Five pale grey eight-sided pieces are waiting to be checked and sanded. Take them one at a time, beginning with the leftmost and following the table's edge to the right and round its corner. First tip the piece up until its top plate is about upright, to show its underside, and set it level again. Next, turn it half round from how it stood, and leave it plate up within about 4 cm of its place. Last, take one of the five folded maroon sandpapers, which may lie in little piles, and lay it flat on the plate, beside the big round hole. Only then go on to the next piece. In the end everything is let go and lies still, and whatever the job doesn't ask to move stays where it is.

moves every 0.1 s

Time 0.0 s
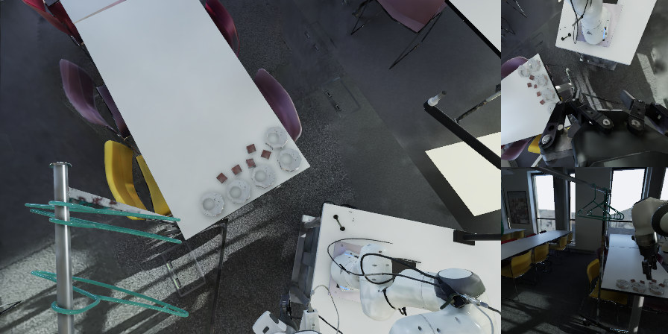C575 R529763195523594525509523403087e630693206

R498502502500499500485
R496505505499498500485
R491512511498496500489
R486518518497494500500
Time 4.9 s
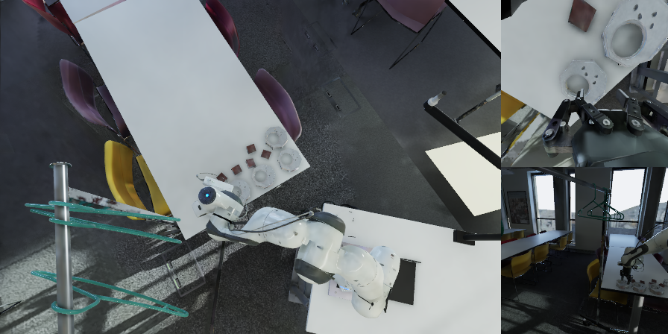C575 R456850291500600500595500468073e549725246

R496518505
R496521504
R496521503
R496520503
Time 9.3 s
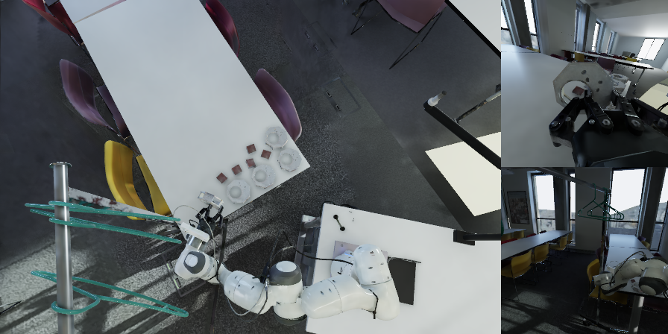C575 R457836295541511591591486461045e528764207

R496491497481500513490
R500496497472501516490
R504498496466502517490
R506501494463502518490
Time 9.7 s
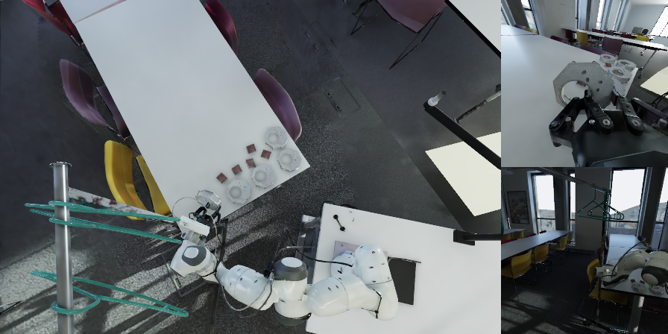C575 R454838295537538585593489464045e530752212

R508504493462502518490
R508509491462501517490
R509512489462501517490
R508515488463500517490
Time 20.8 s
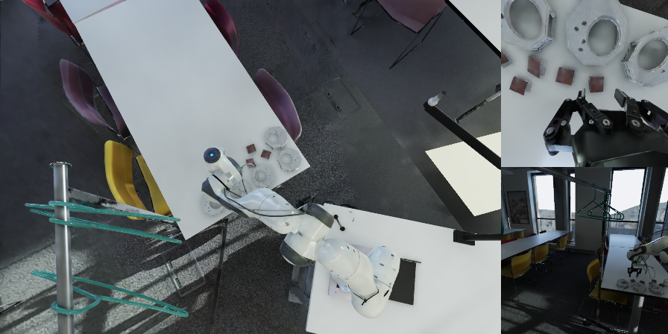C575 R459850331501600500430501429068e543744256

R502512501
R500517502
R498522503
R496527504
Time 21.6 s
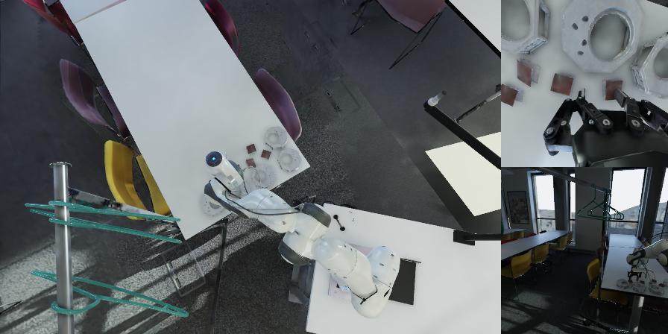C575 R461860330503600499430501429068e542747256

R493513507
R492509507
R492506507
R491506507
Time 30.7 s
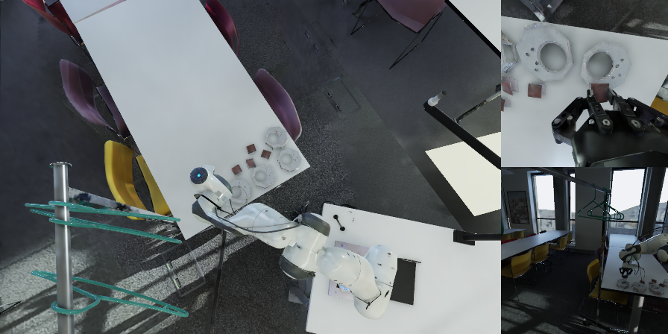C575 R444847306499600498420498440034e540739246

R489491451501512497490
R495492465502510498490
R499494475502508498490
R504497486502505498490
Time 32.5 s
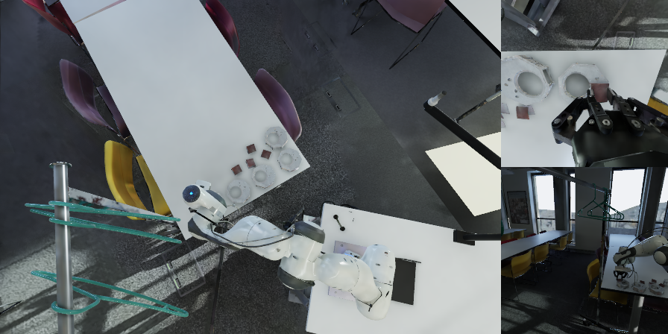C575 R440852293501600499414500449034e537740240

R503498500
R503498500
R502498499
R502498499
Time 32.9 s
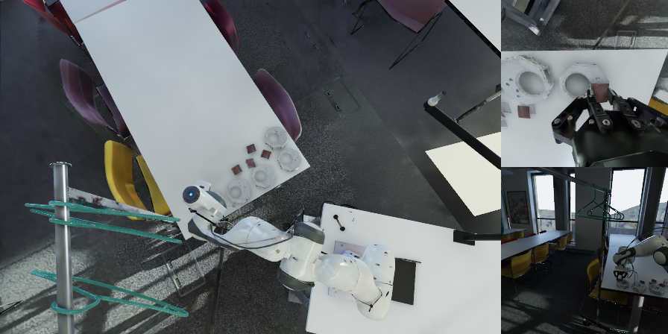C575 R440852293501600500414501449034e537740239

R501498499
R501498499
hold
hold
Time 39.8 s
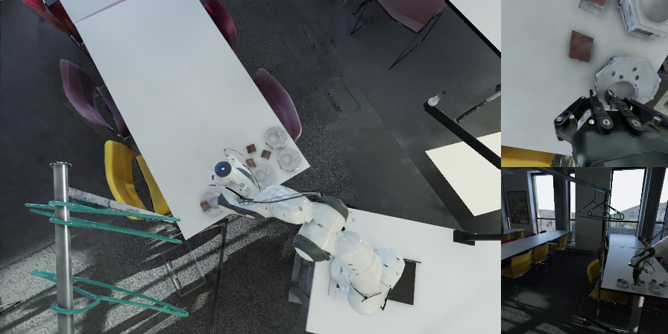C575 R469859319500600500570500428023e553732260

R503500497500500500476
R503500497500500500476
R503500497500500500476
R503500497
R503500497
R503500497
R503500497
R503500497
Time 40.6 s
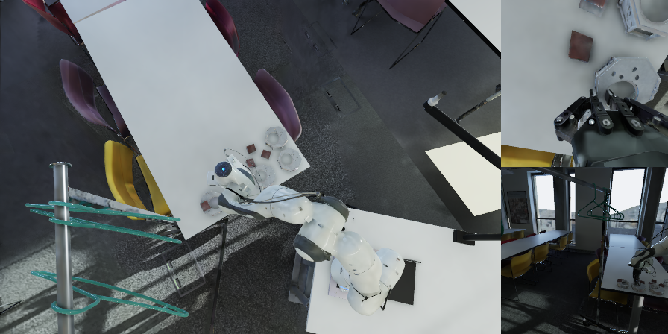C575 R469858318500600501570501428023e553732260

R503500497
R502500498
hold
hold
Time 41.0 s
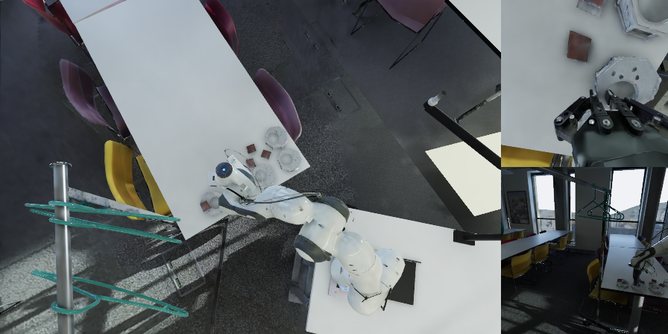C575 R470859318500600501570501428023e553731260

hold
R500497500
R500494500
R500489500502501498490
R500484500503501497490
R500479502509501494490
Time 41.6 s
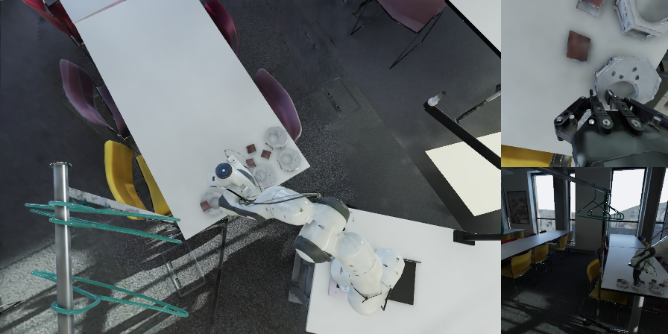C575 R470858318501600502570501428023e553730258

R500476503514501490490
R501471502520501485490
R502468501525501482490
R502464502529502479490
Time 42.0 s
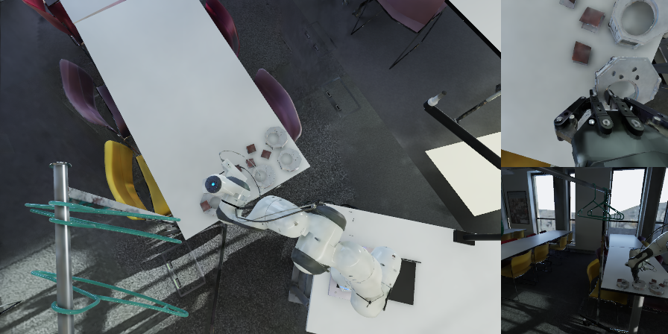C575 R470853318511598518571505430023e549728252

R502462503532503478490
R501462506534503477490
R498463509535503477490
R495466511536502478490
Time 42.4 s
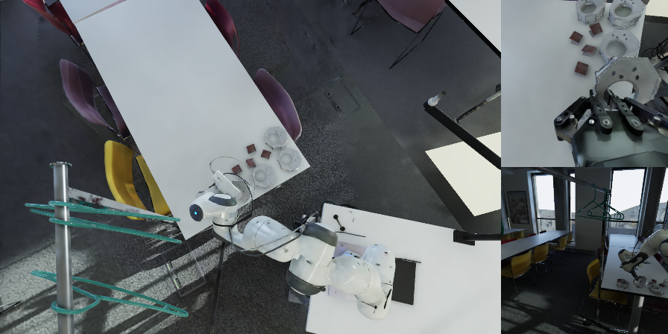C575 R473842316534580550573510433023e542729236

R492471513537502478490
R491475513537502478490
R489478512538502478490
R487481511537501479490
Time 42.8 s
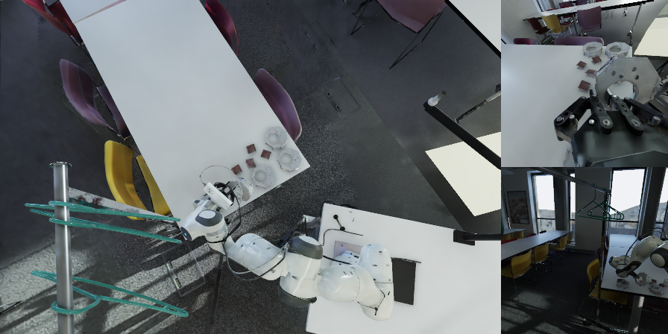C575 R475836318550549572576514437023e534740227

R486483509537501480490
R485486506533500483490
R485489504529500486490
R485491502522500490490
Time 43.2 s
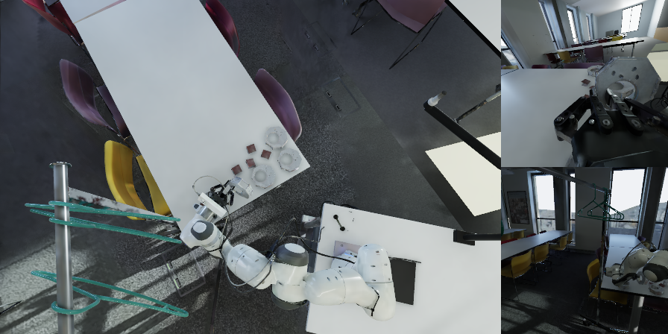C575 R475834320555518581580516442023e529756222

R486491501517501493490
R487491500511501497490
R488491499507501500490
R489492498501501503490
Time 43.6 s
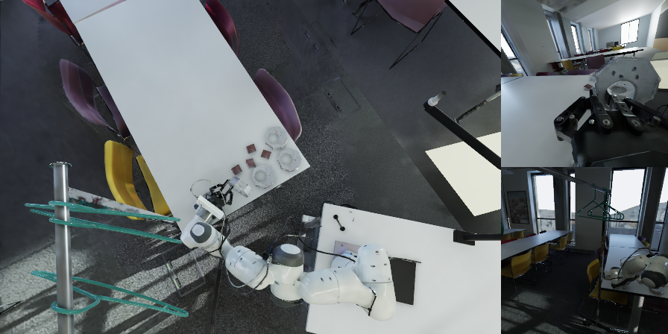C575 R473834321556508583581518444023e527764221

R490492497496501506490
R492495496489501511490
R493499496481502515490
R497504496473502520490
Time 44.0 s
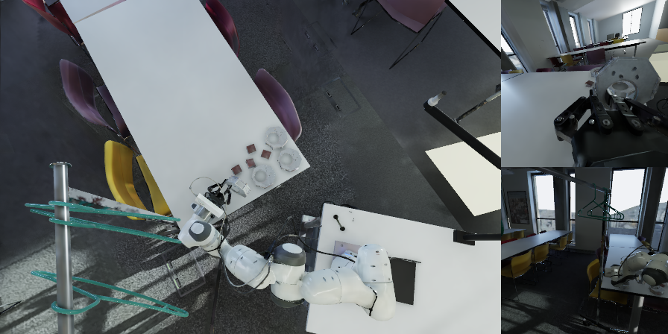C575 R471834321554520582580519443023e528759223

R499507495468502522490
R500509493465502524490
R501511491464502524490
R501514489464501524490
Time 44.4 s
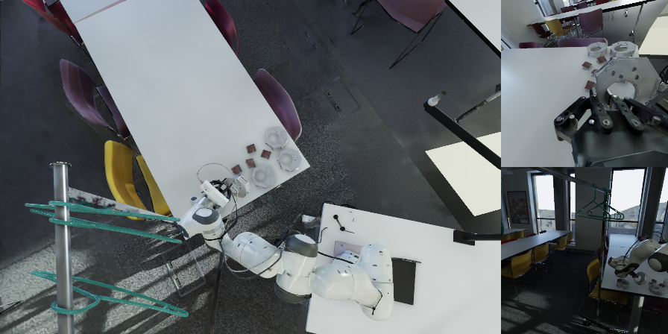C575 R471838322546556569575517436023e534742230

R501516488464501523490
R500519488465501523490
R499520488466500523490
R497520490467500523490
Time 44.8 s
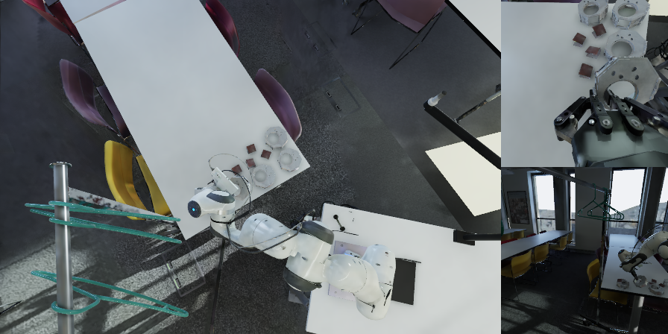C575 R471846321530584544571511431023e542731241

R497519491469500522490
R496517492472500520490
R494515493474500518490
R493512494478500516490
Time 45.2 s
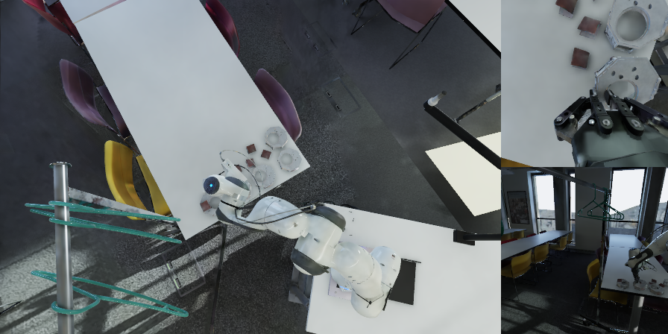C575 R472853319513597518569504428023e550728252

R492509495481499514490
R491506497486499511490
R491505498489499509490
R490505499492500507490
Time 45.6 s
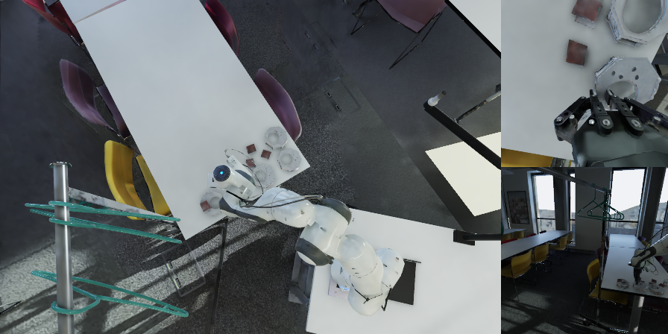C575 R472855318504600505569501428023e554728258

R490507499494500505490
R490508501496500504490
R490508501497500503490
R490507502498500503490
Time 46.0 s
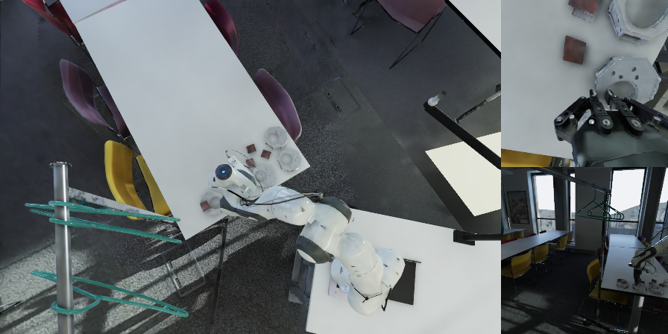C575 R472858317503600502569500428023e554729259

R490505503498500503490
R490503504498500503490
R491502504498500503490
R491502504498500503490
R491502504498500503490
R491502504498500503490
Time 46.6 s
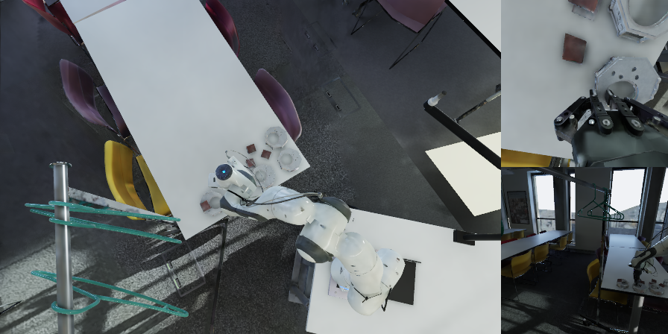C575 R472858317502600502569500428023e554730260

R492502504
R492502504
R494501503
R496501502
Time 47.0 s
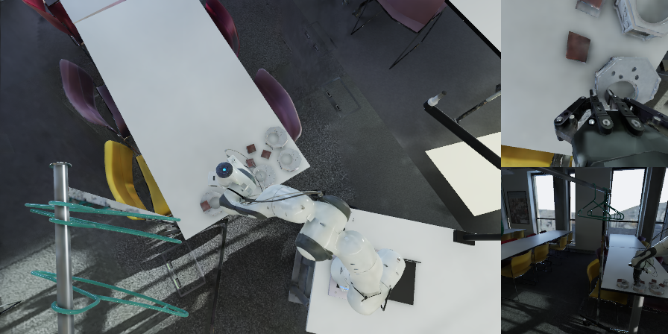C575 R470858318500600501569501428023e554731261

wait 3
R501501499
R502498499500502499490
R502494500500503499490
R505491504500513499490
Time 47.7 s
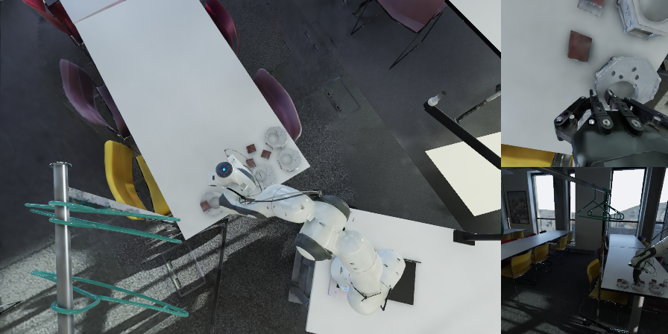C575 R469858318499600500568501427023e554731261

R508487507500524499490
R515487513500541498490
R521488516500554498490
R528489515500564497490
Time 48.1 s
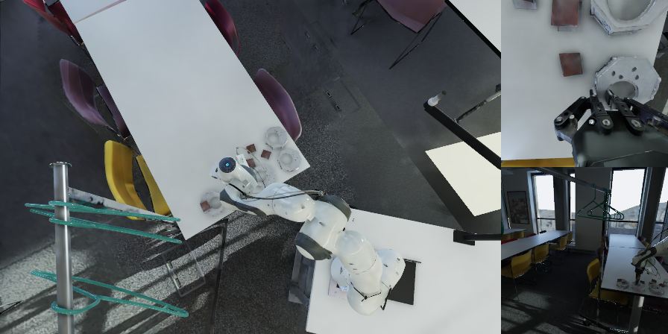C575 R472858323498600499535500406023e554731261

R531488511501570497490
R534488503501573497490
R537488496501574497490
R539487489501575497490
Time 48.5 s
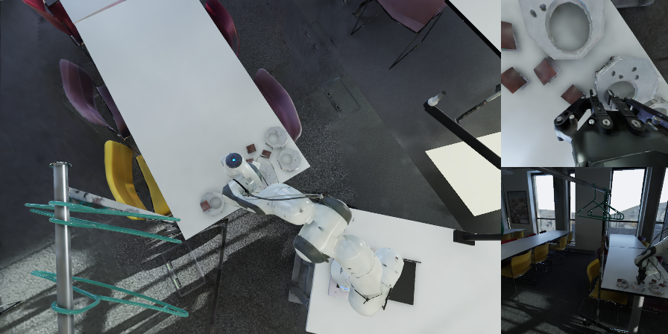C575 R479858326499600498464498407023e553730258

R540487485502575497490
R539487479502575498490
R537487474502575498490
R532487469502576498490
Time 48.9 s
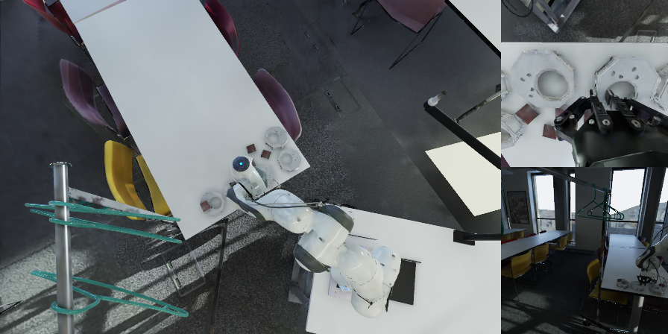C575 R487858322500600498410499457023e552725251

R529487466502576498490
R523487465502572499490
R519487465501569499490
R514487469501561500490
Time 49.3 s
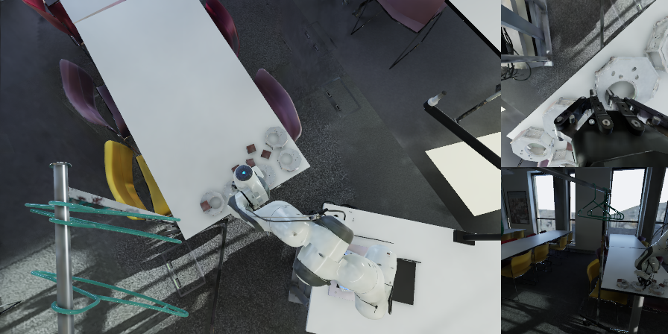C575 R490858315501600498402501518023e550722243

R511487473501554500490
R509488479501544500490
R508489483501536500490
R508491488501525500490
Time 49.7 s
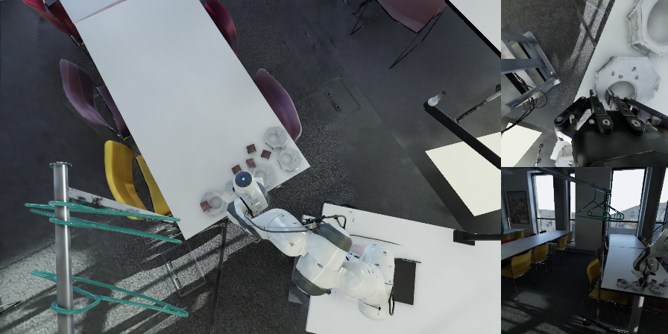C575 R490858308501600498422501563023e549721237

R509493491501517500490
R510496494501511500490
R510498495501508500490
R511499496501506500490
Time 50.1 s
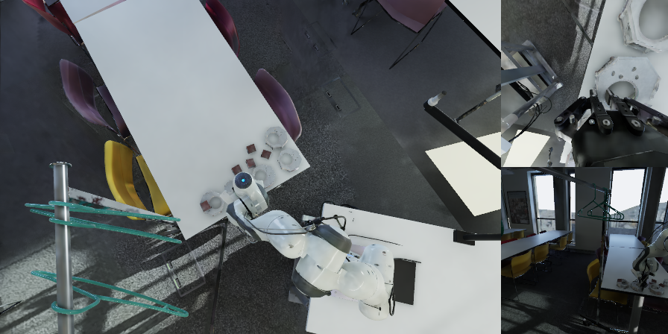C575 R489858307500600499428501569023e548720236

R511501496501505500490
R511501496501504500490
R512501495501504499490
R512501495501503499523
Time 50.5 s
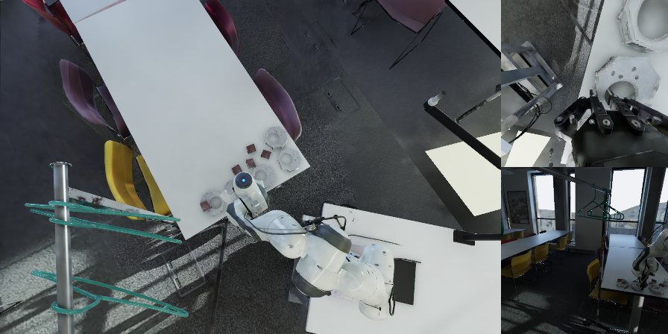C575 R489858307499600499428500570023e548720236

R512501495501503499523
R512501495501503499523
R510500496501503499515
R506496497501503500506
